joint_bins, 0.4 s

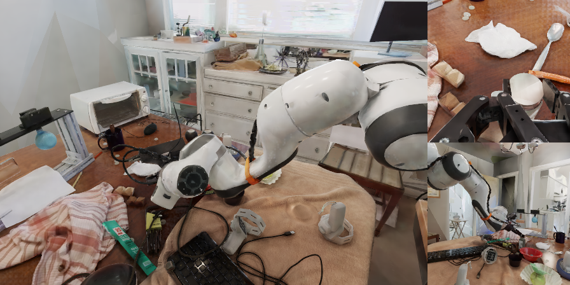R joints 18 72 -14 -59 -79 153 -65, 878 85 117, 73 -43 -53, -50 -87 0, 42. Camera 386 533 625, 45 -73 -51, -85 -52 -1

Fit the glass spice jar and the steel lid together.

128 128 128 128 127 128 128 22
